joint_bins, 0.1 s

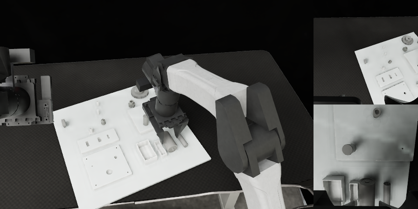R joints 25 127 109 -62 0 3, 387 -68 52, 16 7 -99, 38 -92 0, 45. L joints 1 73 71 -41 1 1, 341 255 213, 74 0 -68, 0 -100 0, 74. Camera -114 1 711, 69 -4 -72, -6 -100 0

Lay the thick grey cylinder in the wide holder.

128 128 128 128 128 128 155 128 128 128 128 128 128 255
